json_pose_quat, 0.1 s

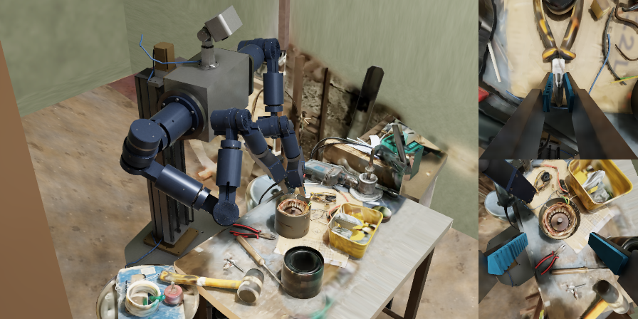R 396 -121 219, 24 35 -91, 83 -56 0, 81. L 406 108 24, 26 9 -96, 31 -95 0, 15. Base. Head 5 58. Camera 950 -1453 1295, -38 73 -56, 89 46 0
{"right": {"position": [0.396, -0.121, 0.219], "rotation": [0.102, -0.863, -0.456, -0.190], "gripper": 0.081}, "left": {"position": [0.406, 0.108, 0.024], "rotation": [0.023, -0.978, -0.155, -0.137], "gripper": 0.015}, "base": [0.000, 0.000, 0.000], "head": [0.086, 1.011]}

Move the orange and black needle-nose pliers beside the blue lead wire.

{"right": {"gripper": 0.080}, "left": {"position": [0.405, 0.108, 0.023], "rotation": [0.024, -0.978, -0.155, -0.139], "gripper": 0.000}, "head": [0.083, 1.009]}
